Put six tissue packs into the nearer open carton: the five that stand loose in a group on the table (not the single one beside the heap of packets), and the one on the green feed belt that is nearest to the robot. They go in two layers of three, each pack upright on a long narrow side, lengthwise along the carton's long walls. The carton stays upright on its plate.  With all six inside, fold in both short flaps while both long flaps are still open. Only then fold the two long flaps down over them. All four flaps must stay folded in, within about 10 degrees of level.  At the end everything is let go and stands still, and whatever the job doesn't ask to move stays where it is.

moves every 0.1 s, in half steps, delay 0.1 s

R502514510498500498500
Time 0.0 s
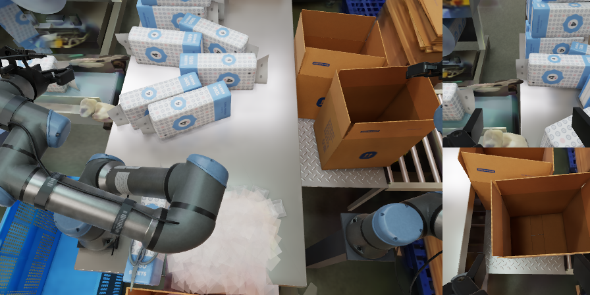C564 R643671390499587548600502498087 L380669400503552585600501496088

R510554531489500496500
R526612558476498491500
R547670572464496491500
R567712568456496493500
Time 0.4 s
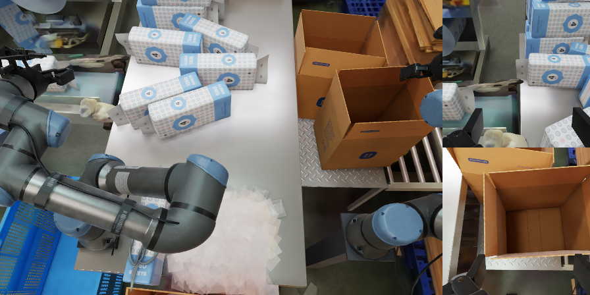C564 R646684397502592540600499499087 L380669400503552585600501496088

R581736549453496497500
R588740523453496499500
R583722496460496504500
R569682480469498506500
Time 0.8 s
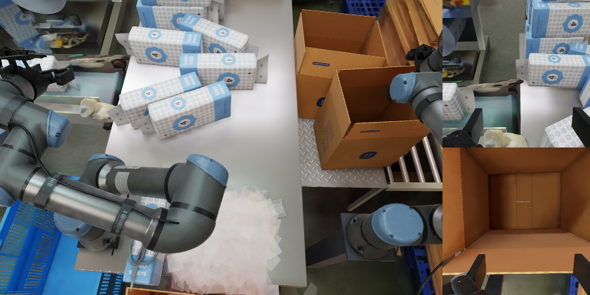C564 R660726405503599512600497503087 L380669400503552585600501496088

R543616479479500506500
R520552490490500502500
R504512497
hold
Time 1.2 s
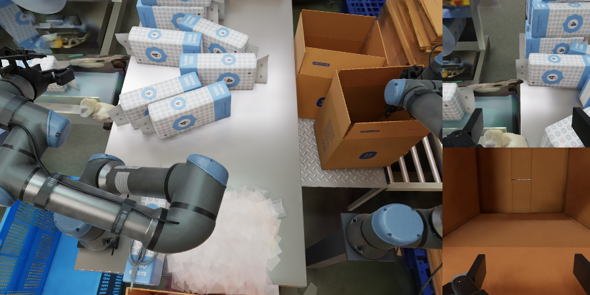C564 R668746402500600500600500503087 L380669400503552585600501496088

hold
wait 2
R502500487
R501502475
R502502467
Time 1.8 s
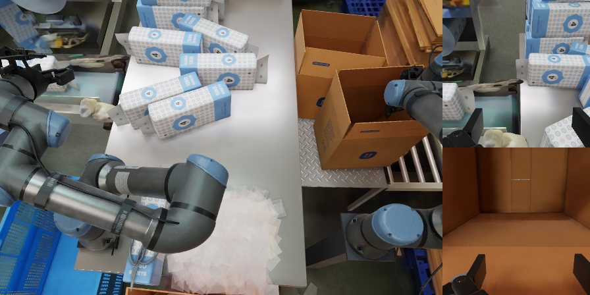C564 R668746401500600500600500503087 L380669400503552585600501496088

R503502473
R503502473
R502504471
R502504467
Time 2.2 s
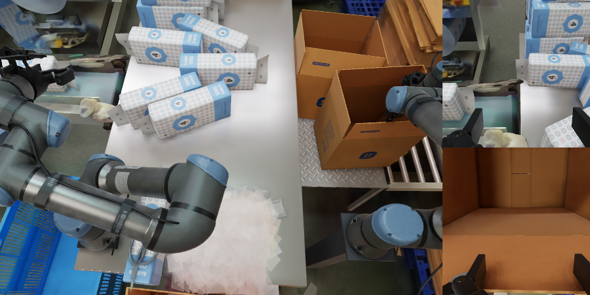C564 R668746396500600500600500503087 L380669400503552585600501496088

R502504471
R502506471496500501500
R502508471
R502510467492500500500
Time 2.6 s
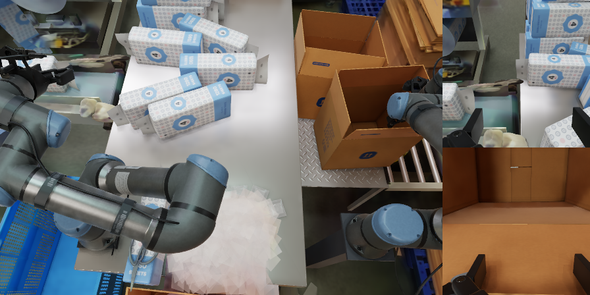C564 R668747390500600499600500503087 L380669400503552585600501496088

R500510471494500499500
R501512473492500500500
R501514473492500500500
R502516471490500500500
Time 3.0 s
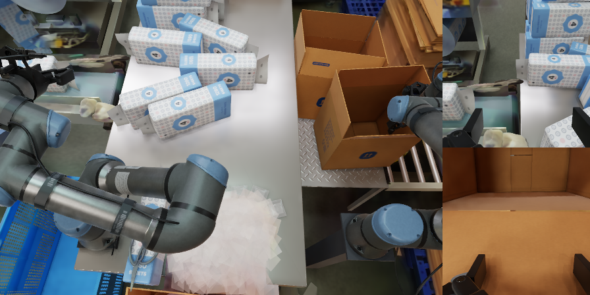C564 R668749385500600495600500503087 L380669400503552585600501496088

R503516473490500500500
R501518475490500500500
R501520475490500500500
R501524473490500500500
